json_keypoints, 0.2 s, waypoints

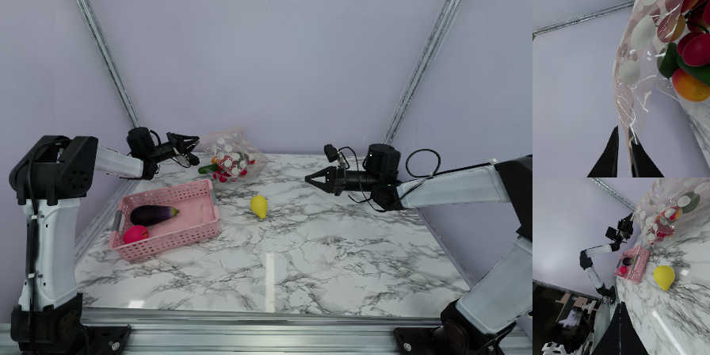R 343 -130 202, 16 98 -10, 46 -17 -87, 0. L 585 265 181, 65 -76 2, 15 11 -98, 15. Camera -90 2 574, 76 -1 -65, 0 -100 2
{"right": {"points": [323.0, -247.3, 213.6, 338.1, -127.9, 210.3, 347.2, -131.2, 192.8]}, "left": {"points": [506.7, 355.9, 178.9, 587.8, 267.0, 163.6, 582.6, 263.2, 198.2]}}

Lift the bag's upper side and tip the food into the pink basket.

{"right": {"points": [323.0, -247.3, 213.3, 338.1, -127.9, 210.0, 347.3, -131.2, 192.6]}, "left": {"points": [507.0, 356.3, 178.1, 587.5, 267.1, 170.2, 584.7, 265.0, 189.9]}}
